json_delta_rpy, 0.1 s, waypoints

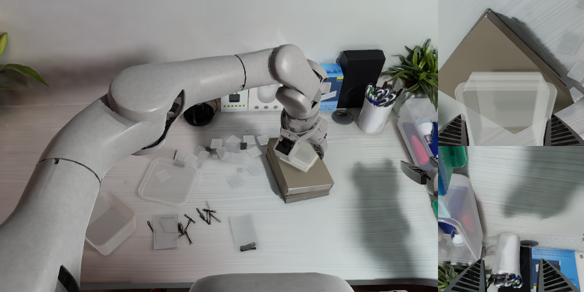R 494 -440 147, 83 4 -56, -10 99 -7, 63. L 588 -185 112, 37 -21 -90, 58 81 4, 95. Camera -94 39 891, 66 0 -75, -1 -100 -1

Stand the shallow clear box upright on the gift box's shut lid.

{"right": {"position": {"x": -0.5, "y": 0.0, "z": -0.8}, "rotation": {"roll": 0.3, "pitch": 0.4, "yaw": -0.4}, "grip": 0.54}, "left": {"position": {"x": 1.5, "y": 1.1, "z": -10.4}, "rotation": {"roll": 0.0, "pitch": 0.0, "yaw": -0.2}, "grip": 0.74}}
